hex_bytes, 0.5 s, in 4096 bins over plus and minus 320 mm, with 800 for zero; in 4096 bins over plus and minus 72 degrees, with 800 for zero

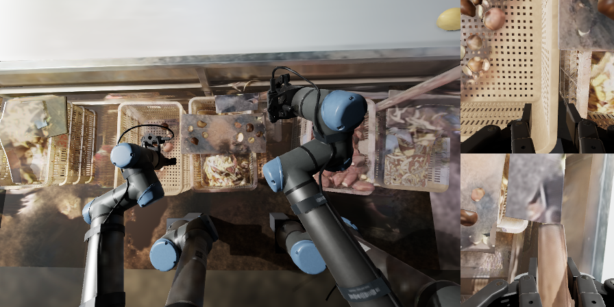R 134 570 278, -28 81 52, -15 -57 81, 30. L -314 776 50, 1 100 -1, 100 -1 4, 36. Camera 1171, -3 99 12, 100 3 0

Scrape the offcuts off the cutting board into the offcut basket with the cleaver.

8656967C47B582B69BFF0800800800800800800979
